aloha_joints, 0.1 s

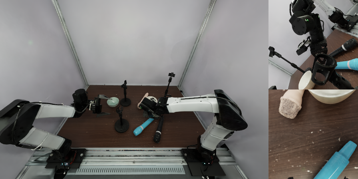R joints 63 96 66 -40 28 69, 238 -112 107, 56 5 -83, -14 -98 -15, 57. L joints -18 77 26 46 80 53, 204 162 222, -14 -99 -1, -66 10 -74, 91. Camera -187 11 670, 79 -2 -62, -1 -100 2
[-0.309, 1.352, 0.461, 0.808, 1.399, 0.926, 0.99, 1.096, 1.672, 1.147, -0.699, 0.490, 1.199, 0.62]

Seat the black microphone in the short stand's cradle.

[-0.375, 1.388, 0.480, 0.860, 1.343, 0.943, 1.00, 1.102, 1.621, 1.161, -0.904, 0.370, 1.333, 0.62]
